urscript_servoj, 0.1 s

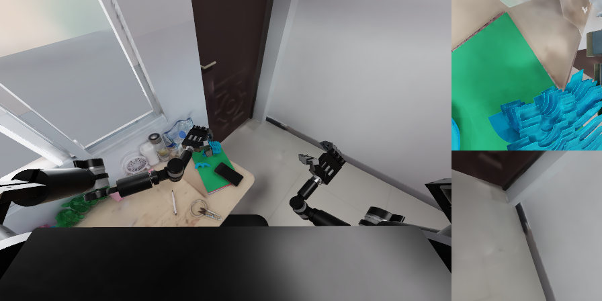R joints 106 -69 -126 -35 95 -93 -14, 533 -471 96, 64 18 -75, -21 98 6, 114, tips -112 -40 144, -162 -174 130, -136 -195 131, -109 -214 123. L joints -116 -65 -30 73 66 -45 74, 600 110 69, -6 -10 -99, 93 37 -9, 78, tips -107 49 141, -141 152 133, -113 168 130, -81 178 126. Torso joints 13. Base. Camera 43 -1 819, 59 1 -81, 0 -100 -1
servoj([1.8437, -1.2039, -2.1914, -0.6049, 1.6545, -1.6208, -0.2499]) # right
rq_move(0) # right
set_thumb([-0.112, -0.040, 0.144]) # right
set_index([-0.162, -0.174, 0.130]) # right
set_middle([-0.136, -0.195, 0.131]) # right
set_ring([-0.109, -0.214, 0.123]) # right
servoj([-2.0190, -1.1262, -0.5278, 1.2658, 1.1456, -0.7929, 1.2972]) # left
rq_move(81) # left
set_thumb([-0.107, 0.049, 0.141]) # left
set_index([-0.141, 0.152, 0.133]) # left
set_middle([-0.113, 0.168, 0.130]) # left
set_ring([-0.081, 0.178, 0.126]) # left
set_torso([0.013])
set_base([0.000, 0.000, 0.0000])

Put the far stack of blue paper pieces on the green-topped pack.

servoj([-2.0146, -1.1529, -0.5280, 1.1939, 1.2142, -0.7838, 1.2188]) # left
rq_move(84) # left
set_thumb([-0.106, 0.049, 0.141]) # left
set_index([-0.141, 0.151, 0.132]) # left
set_middle([-0.113, 0.168, 0.129]) # left
set_ring([-0.082, 0.179, 0.126]) # left
set_base([0.000, 0.000, 0.0002])
